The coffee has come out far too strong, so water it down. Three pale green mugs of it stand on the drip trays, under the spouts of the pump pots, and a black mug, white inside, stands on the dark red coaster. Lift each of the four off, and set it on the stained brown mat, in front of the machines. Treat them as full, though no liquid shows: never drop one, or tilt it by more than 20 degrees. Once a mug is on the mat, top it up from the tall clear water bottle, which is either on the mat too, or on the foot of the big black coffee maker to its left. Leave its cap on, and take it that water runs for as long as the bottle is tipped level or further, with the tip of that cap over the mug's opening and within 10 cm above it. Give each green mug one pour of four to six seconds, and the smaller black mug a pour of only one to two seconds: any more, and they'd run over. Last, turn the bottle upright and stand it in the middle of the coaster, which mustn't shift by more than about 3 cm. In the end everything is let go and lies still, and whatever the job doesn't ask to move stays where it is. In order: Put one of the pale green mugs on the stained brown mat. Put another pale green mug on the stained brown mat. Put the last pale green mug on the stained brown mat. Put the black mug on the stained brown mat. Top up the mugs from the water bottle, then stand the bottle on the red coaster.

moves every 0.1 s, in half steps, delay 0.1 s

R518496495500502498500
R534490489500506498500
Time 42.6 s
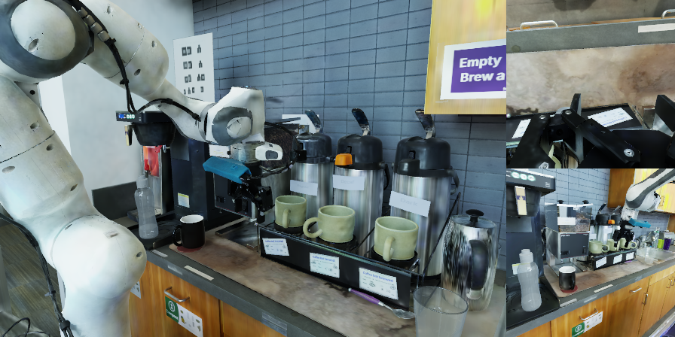C511 R496578465500599514432490573086e419478372

R561484481500508496500
R585476476500512494500
R599472474500512492500
R605472474498512492500
R607474474498510492490
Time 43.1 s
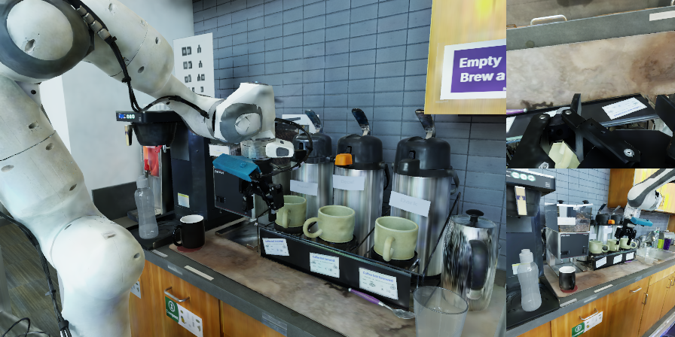C511 R505576461503599515437490577086e420478373

R607476476496510492490
R607476476496510492483
R607476476496510490491
R607476474498510490484
R607476474498510490491
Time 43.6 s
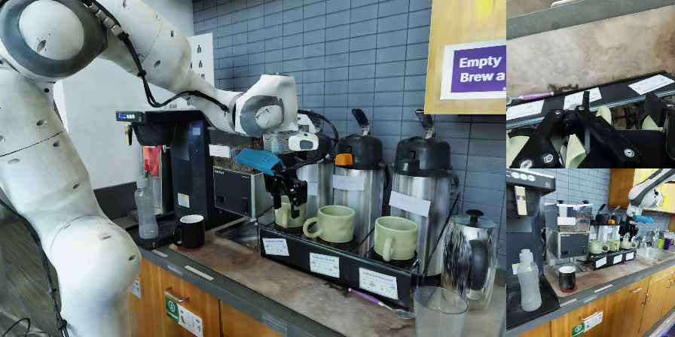C511 R522571456509598515444492582066e424477376

R607478472498512492482
R607478472496512492489
R609480473496512492488
R609480473496512490500
R609482473496512490500
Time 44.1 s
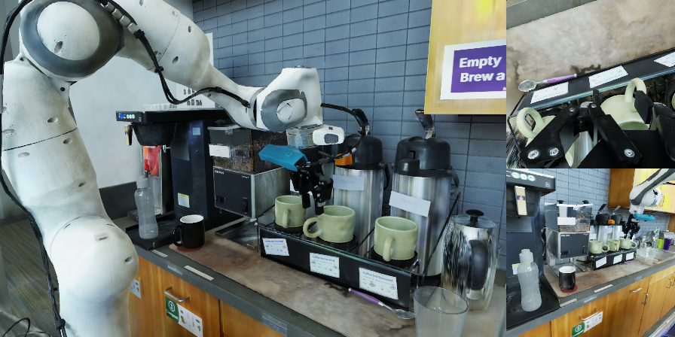C511 R538568451514598515451494587045e430477380

R609484473496512492500
R609484473496512492500
R611484473496512492500
R611486473496510492500
R611488471496510492500
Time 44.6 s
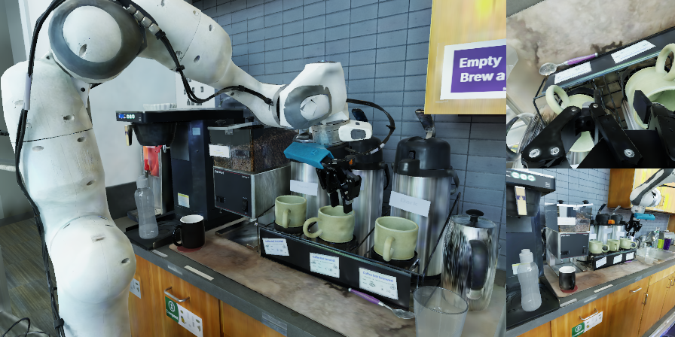C511 R555565446519597513458496591043e438477385

R607490472496508492500
R601490474496508492500
R593490478496506494500
R587490482496504494500
R579490483498504494500
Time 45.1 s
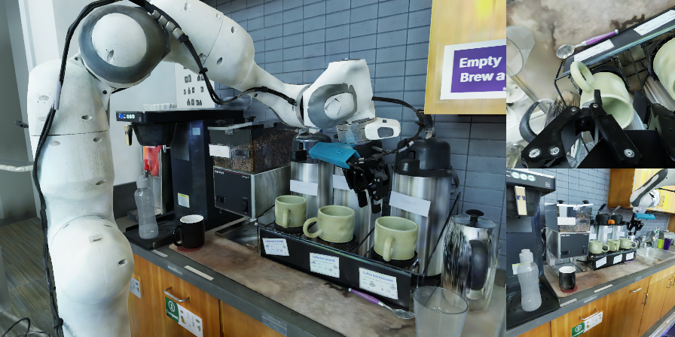C511 R570564441524597511465498594043e446479389

R573492485498504496500
R565492487
R561492489498502496500
R544492492
R540492494
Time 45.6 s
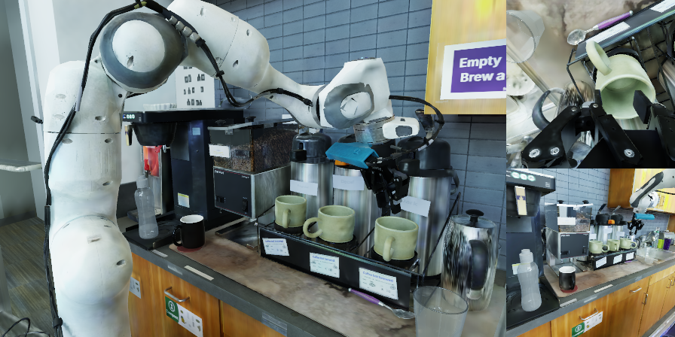C511 R580564438526596509468500595043e452481392

R538492494500500498500
R534492493
R532492493
R530494495
R528494495
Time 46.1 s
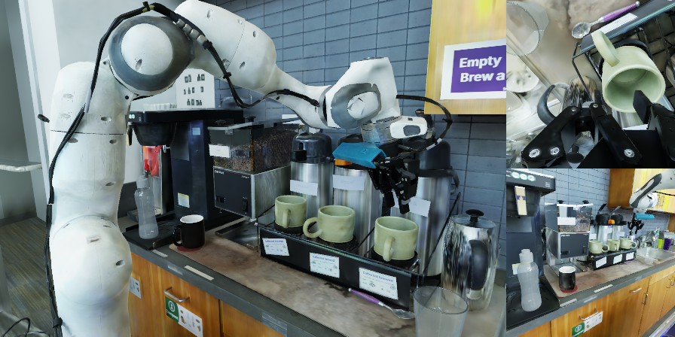C511 R584563437528596508470501595043e455482393

R528494495502500500500
R530494495
R526492497
R520494499
R514494501
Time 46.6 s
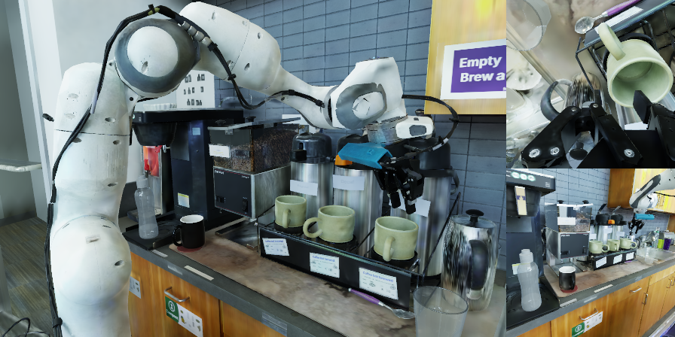C511 R587563436528596508471501596043e457483394

R512494501
R510494500
R510492500
R508494498
R504496498
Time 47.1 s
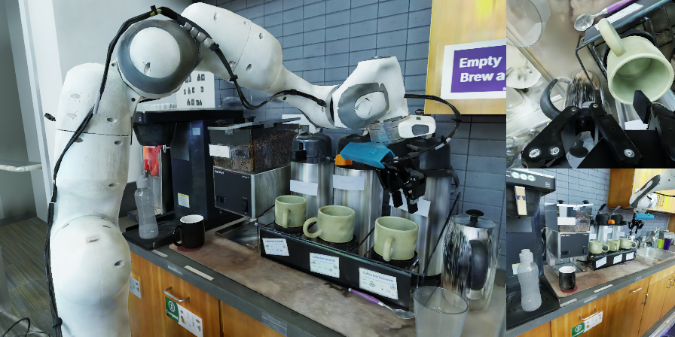C511 R588563436528595509470500595043e457483394

hold
hold
hold
hold
hold
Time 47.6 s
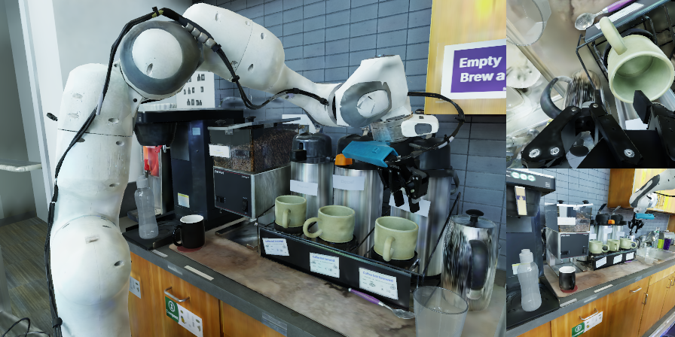C511 R589563436528596509469500595043e458484395

R500518502
R502536504
R504552506
R506562508
R510562508
R512556508
R512548506
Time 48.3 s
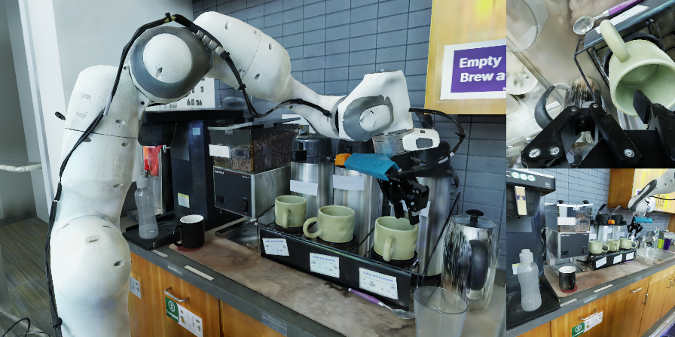C511 R590571437526596508470500595043e461486397

R510542506
R510538504502500494500
R508532504502500494500
R504524502
R504520502
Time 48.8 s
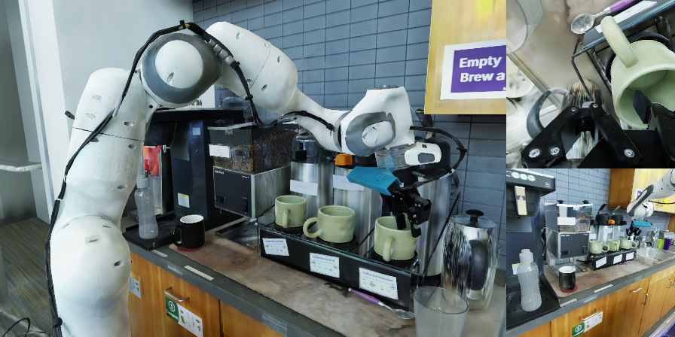C511 R592579438526596508470500595043e465488399

R502518502
R502516502
R502518502
R502520504
R502516504
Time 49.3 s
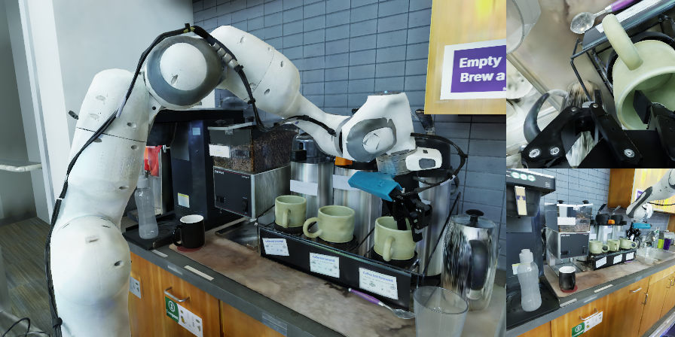C511 R593581438526596508470500595043e466488400

R500512504
R500506502
R498502502
hold
hold
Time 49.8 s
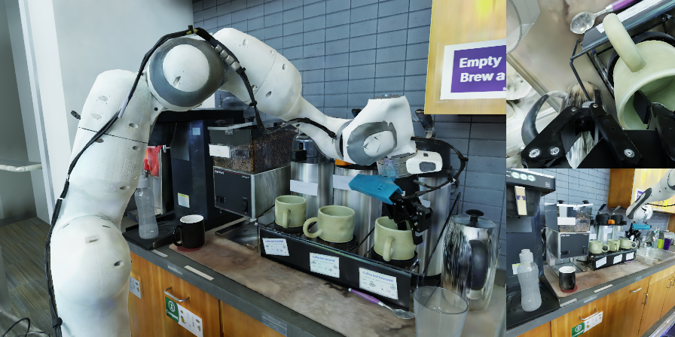C511 R593583438526596508470500595043e467489400

R496502502502500496460
R494502502502500498460
R492500502502500500460
R492496500500500500469
R494494500500500500479
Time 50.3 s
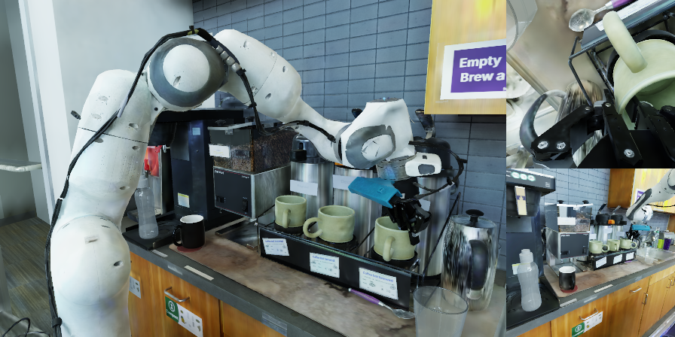C511 R594584438528596509470500595016e467489400

R496494500500500500488
R496498498500500500492
R500496498500500500492
R500496498500500500492
hold
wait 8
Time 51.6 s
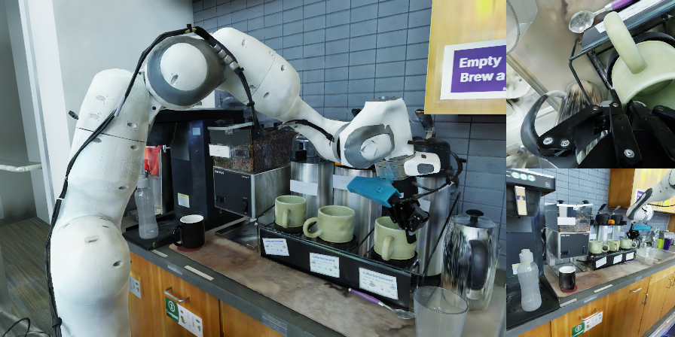C511 R593583438528596509470500595008e466488399

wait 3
R490484492
R483466483500498500492
R461460464
R444460446498494502492
R427474431498494502492
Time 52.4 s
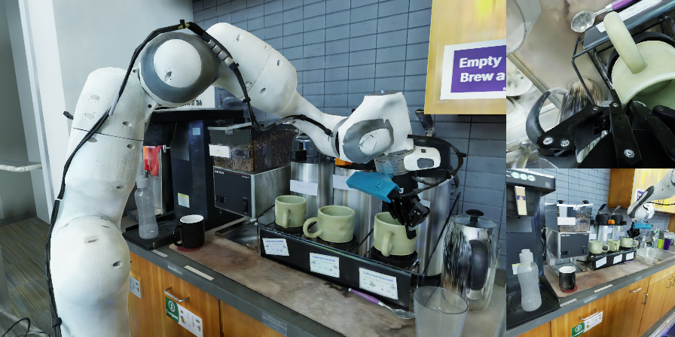C511 R592579436528595510469499595008e463487397

R419484425498494502492
R415496420498494500492
R417500422496492500492
R419506425496490498492
R423508427498488496492
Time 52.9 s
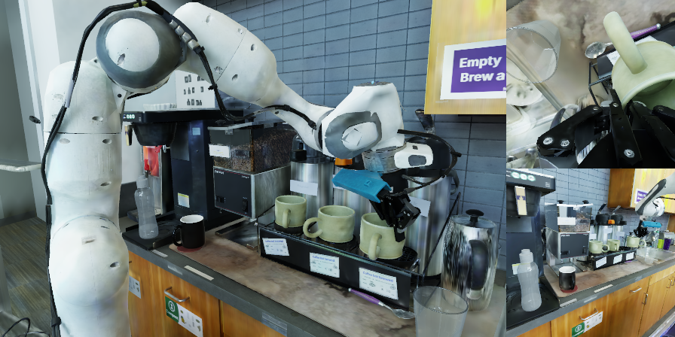C511 R578577424526596511465498594008e452481389

R432528443498478494492
R440546455498470494492
R457566476500472496492
R472580491502478496492
R486580497502488496492
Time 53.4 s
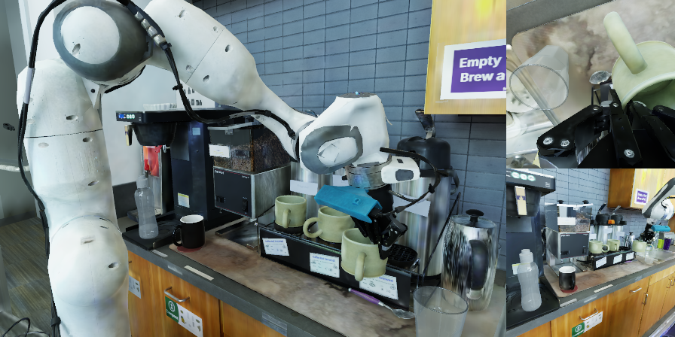C511 R567583415524596514451500587008e443478384

R496578500500494496492
R502572500
R506568502500498496492
R508560504
R510554504
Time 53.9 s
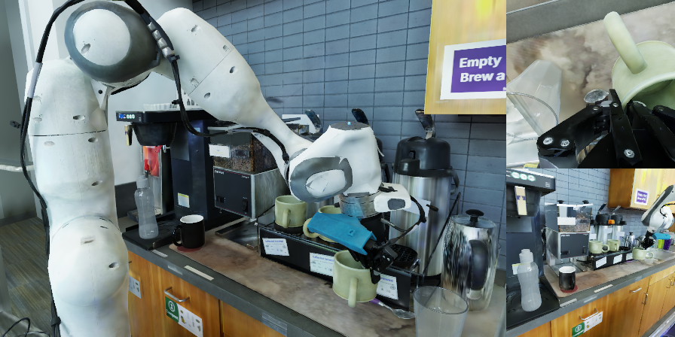C511 R563596415524596515447500584008e446479385

R512548504
R512542504
R512530504
R512526504
R512524504
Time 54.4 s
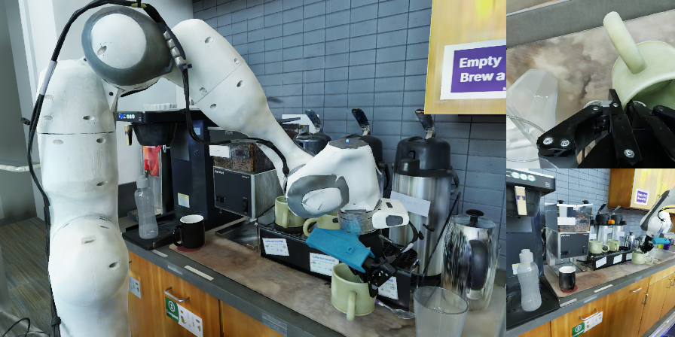C511 R562604414523596515446500584008e450480388

R512520504
R512520504
R512522504
R512522504
R512522504
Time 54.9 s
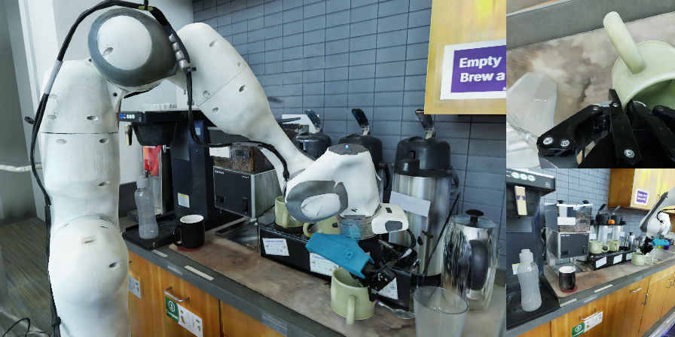C511 R562607415524596516446500584008e452481389

R512520504
R512518502
R514516503
R512512502
R512510502
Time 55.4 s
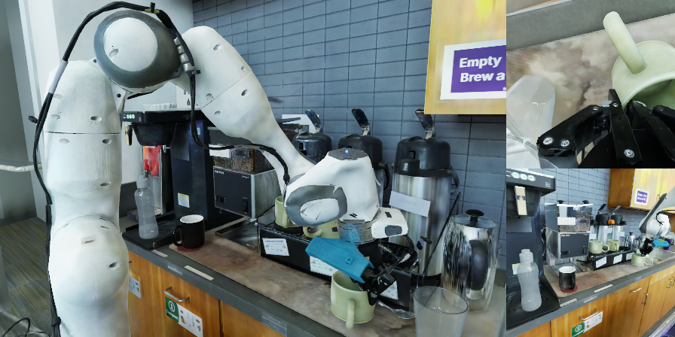C511 R562609415523596516446500584008e453481389

R512508502
R512506502
R512506502
R510508502
R508506502
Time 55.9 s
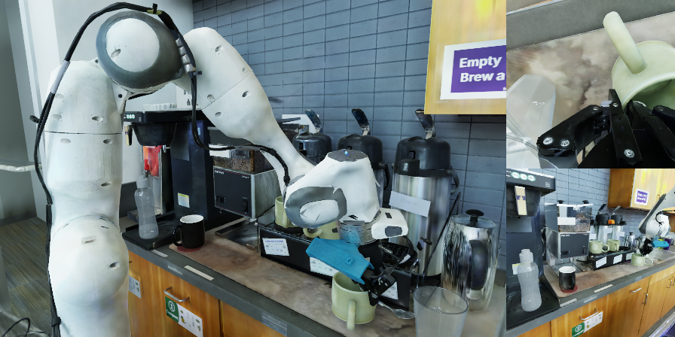C511 R563609415525596516446500584008e453481390

R506504500
R506500498
R504496498
R504496498
R504496500
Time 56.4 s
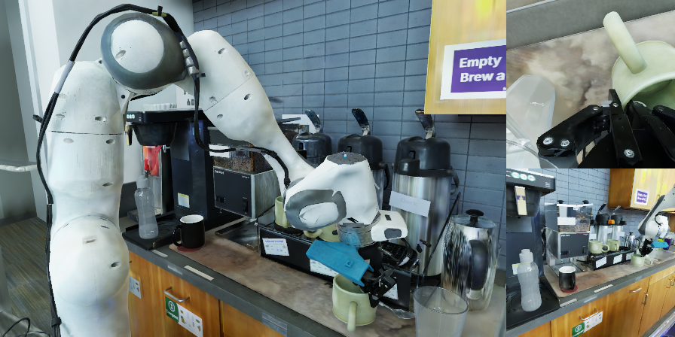C511 R563610415525596515447500585008e454482390

hold
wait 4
R498504500
R498508500
R498510500
R498512500
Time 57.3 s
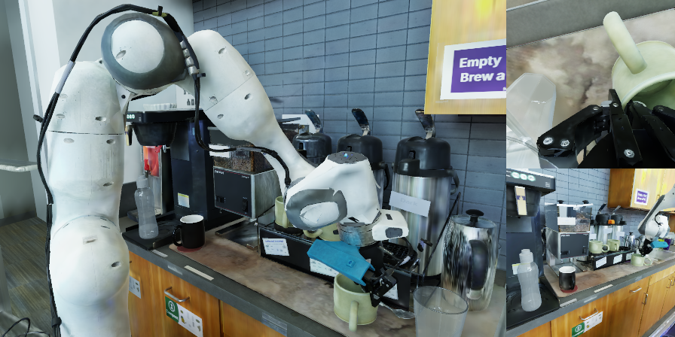C511 R564610415525596515447501585008e455482391

R500508500
R500506500
R502502500500498500523
R502500502502498500523
R502500502502500500522
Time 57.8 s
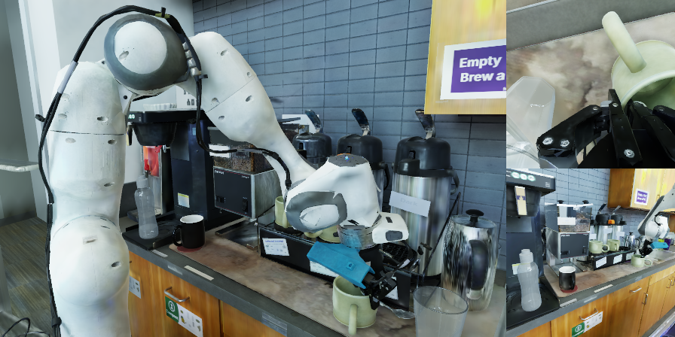C511 R564611415525596516446500584013e455482391

R498504500500500500513
R494508498
R494508498
R494508498
R494508498
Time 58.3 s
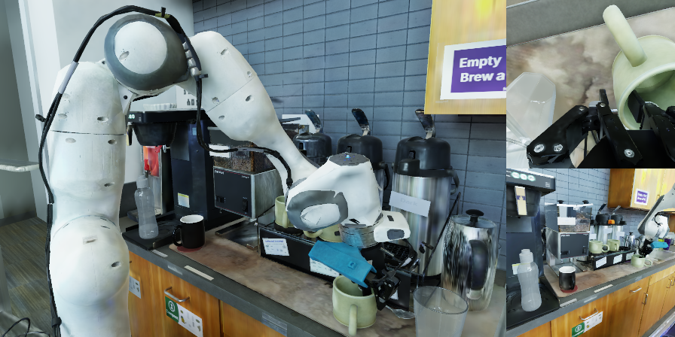C511 R565610415525595516446500584031e455482391

R494506500
R496502500
hold
hold
R496472494
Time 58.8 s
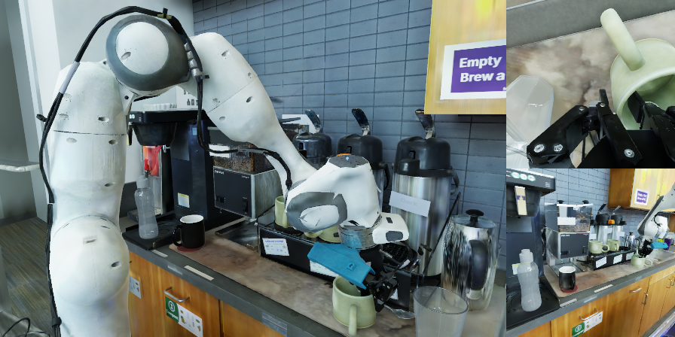C511 R564611416525596516446500584031e455482391

R490448490
R484420491500500500507
R476402493502500502507
R475400515502500502510
R481406533502498502500
R488418554502496500500
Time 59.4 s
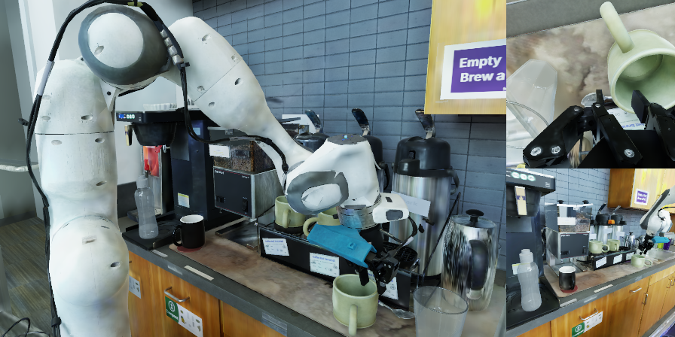C511 R563599416526595517444501583041e448480387

R495428570502494500500
R499434578502492502500
R503436580500492502500
R505434578500492502500
R505434576500492502500
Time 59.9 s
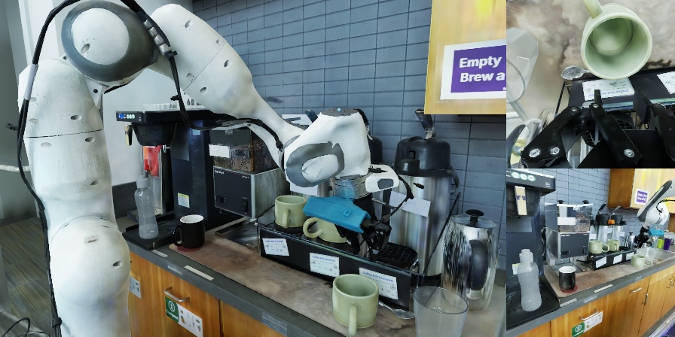C511 R563587429526594521438500578043e443478386

R505432574500492500500
R503432574500492500500
R501438572500492500500
R501442570500492502500
R501448562498494502500
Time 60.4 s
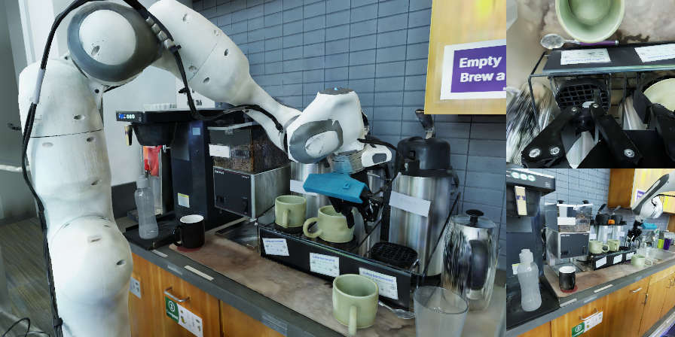C511 R564575445526593525431500572043e443478387

R504454558498496502500
R504462552498498502500
R506468550498498502500
R508474544
R510478542496498502500
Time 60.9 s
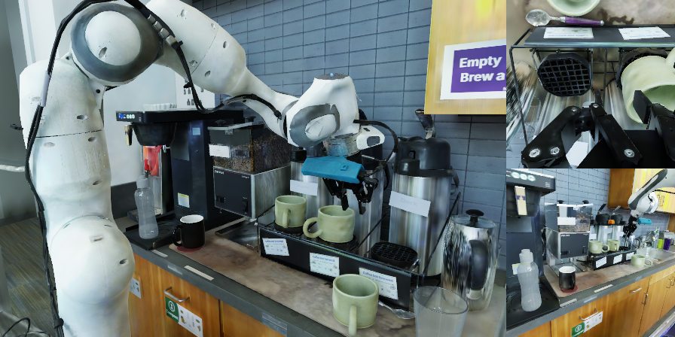C511 R563568454526593527428500569043e442478388

R509486530
R509488526
R509488524
R507488520
R507488520496502504500
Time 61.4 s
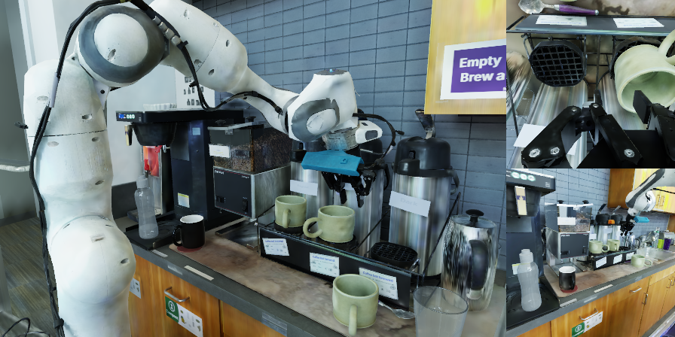C511 R564566459525593528426500567043e444479390

R505488520
R507490518
R507490520498502502500
R507490522
R505492518
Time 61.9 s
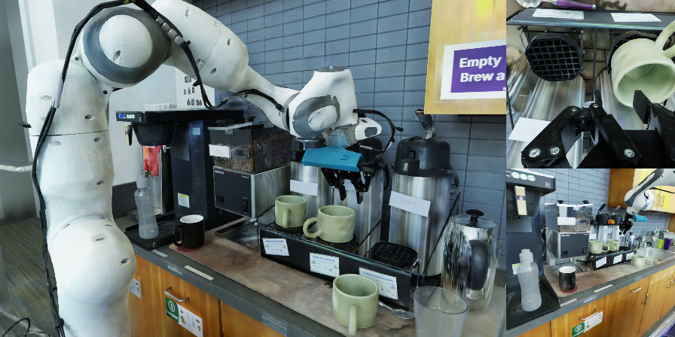C511 R564564461525593528425500567043e444479390

R503492514
R504494510
R504496508
R504496508496504504500
R504496508496504504500
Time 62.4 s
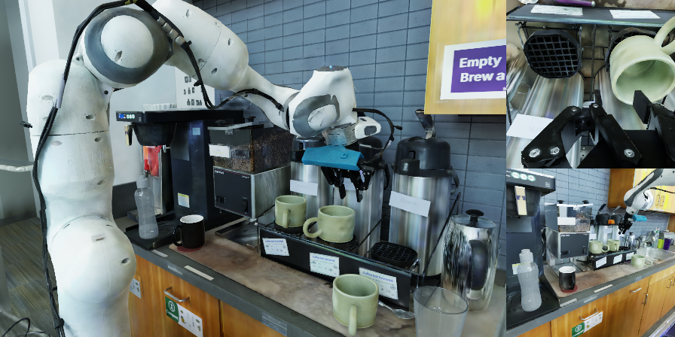C511 R564564463525593528425500566043e445479391

R506496506
R506498502
R504500498
R502502496
R500500496
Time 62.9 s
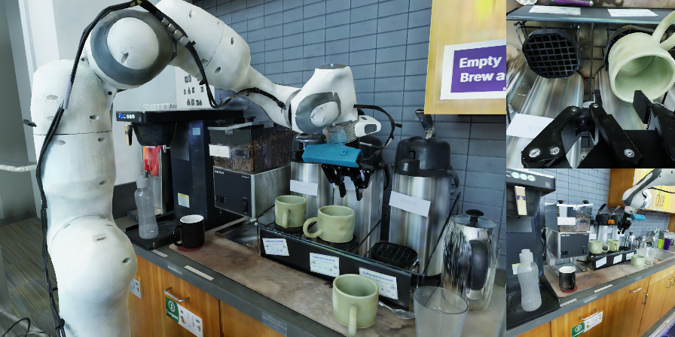C511 R565563464524593526426500567043e446479392

hold
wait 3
R498516504498500502500
R498532508494500506500
R499548514492500508500
R505558518492500508500
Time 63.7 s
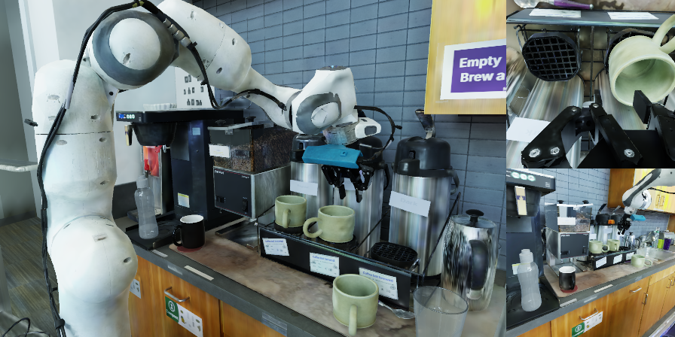C511 R564565464523594525426500567043e447480393

R511556518494500506500
R513554517
R515546515
R517540515
R517532517
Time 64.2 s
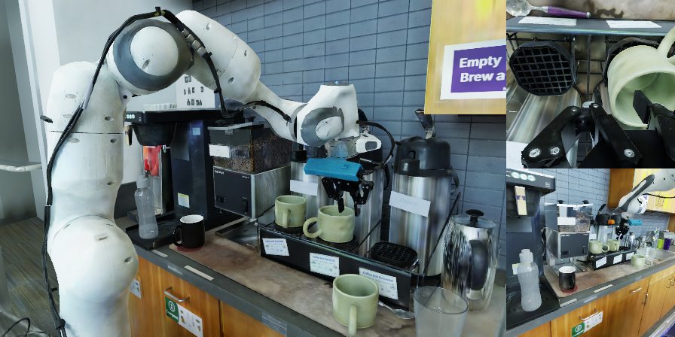C511 R564575466518596521426500567043e452482397

R517528517
R513520515
R513518515504500496500
R511518514504500496500
R511516514506500496500
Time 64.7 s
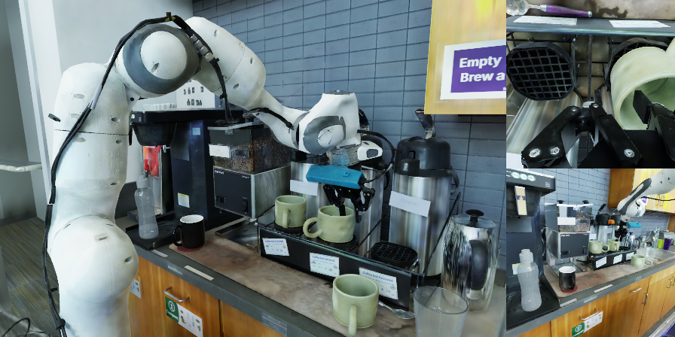C511 R566580467518596520426500567043e454483399

R511516514506500496500
R509518514506500496500
R507514514
R505510512
R503506512
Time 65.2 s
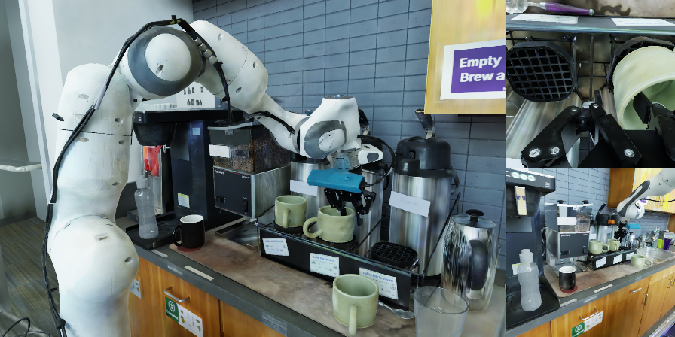C511 R567582467519596519426501567043e455484400

R503504512
R503504512506500498500
R503504512
R502504510506500498460
R500504506504500500460
